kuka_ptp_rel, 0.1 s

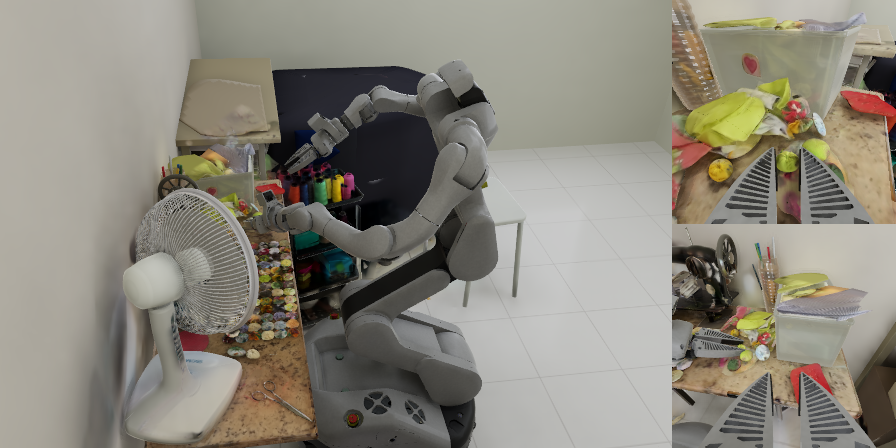R joints -122 -34 52 -137 48 -47 18, 283 -427 133, 81 15 -57, 18 -98 0, 35. L joints 35 11 60 -79 -31 30 -8, 434 -265 22, 44 -75 -50, -86 -51 0, 30. Base. Camera 365 1553 1238, -10 -82 -56, -99 12 0

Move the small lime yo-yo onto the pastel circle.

R: GRIP(35.8)
L: PTP_REL {A1 0.04, A2 -0.02, A3 0.05, A4 -0.04, A5 0.02, A6 -0.08, A7 0.07}
L: GRIP(32.1)
